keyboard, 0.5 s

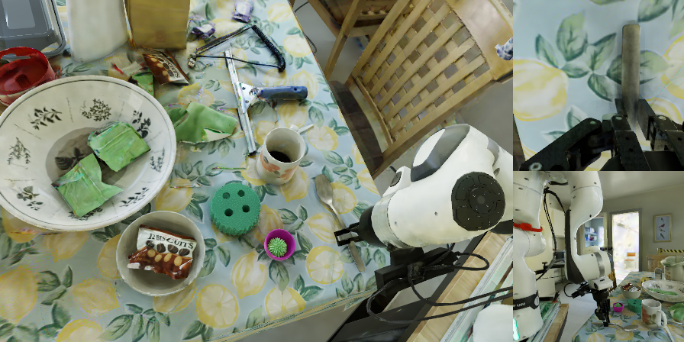R 304 701 240, -8 98 20, -94 -1 -33, 14. Camera 720, 15 88 46, 99 -17 0

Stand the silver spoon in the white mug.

> a6 r39 w4 i2 q4 l1 x14
